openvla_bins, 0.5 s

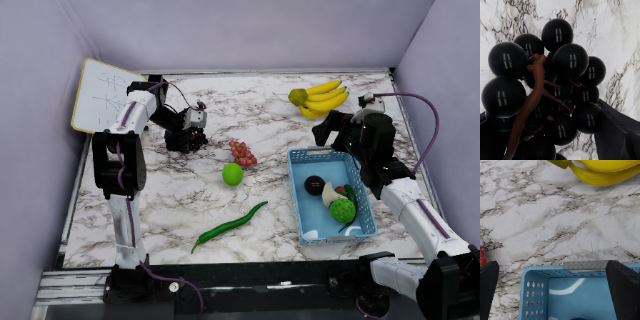R 250 -82 913, -23 -60 77, 93 9 35, 89. L -164 -60 1059, 63 40 66, -2 86 -50, 66. Camera 964, 0 -49 -87

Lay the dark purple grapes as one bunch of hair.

128 128 128 128 128 128 255 137 123 132 129 126 124 71
